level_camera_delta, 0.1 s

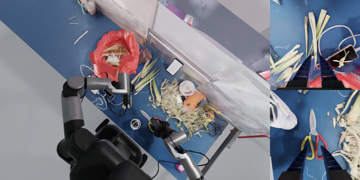R 167 1192 -89, -24 94 24, 71 0 70, 46. L -55 1189 163, 0 100 0, -99 0 -12, 24. Camera 1230, 1 99 14, 100 -1 0

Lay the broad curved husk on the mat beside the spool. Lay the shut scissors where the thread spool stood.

R500505500500500500501 L499504500500500500501
